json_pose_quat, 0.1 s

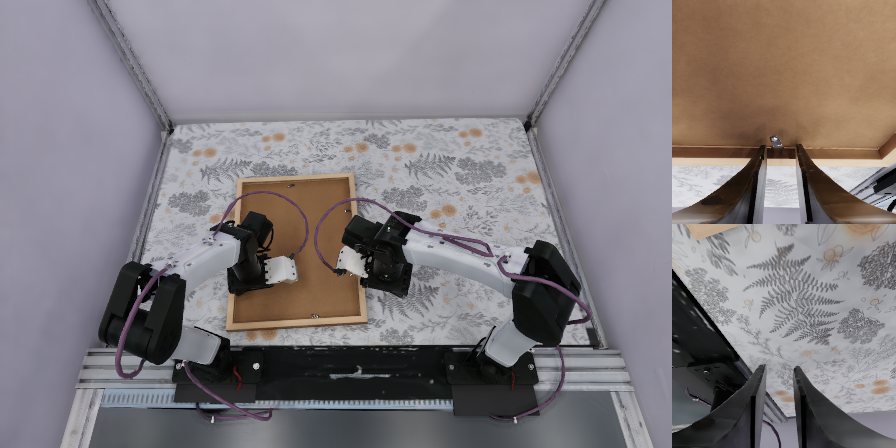R 153 -104 105, -1 -1 -100, 97 -23 -1, 21. L 186 274 25, -2 2 -100, -99 -16 1, 21. Camera -158 19 959, 49 2 -87, 1 -100 -2
{"right": {"position": [0.153, -0.104, 0.105], "rotation": [0.000, 0.785, 0.620, -0.006], "gripper": 0.021}, "left": {"position": [0.186, 0.274, 0.025], "rotation": [0.004, -0.762, 0.648, 0.014], "gripper": 0.021}}

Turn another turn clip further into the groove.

{"left": {"position": [0.191, 0.274, 0.015], "rotation": [0.008, -0.759, 0.651, 0.007], "gripper": 0.022}}
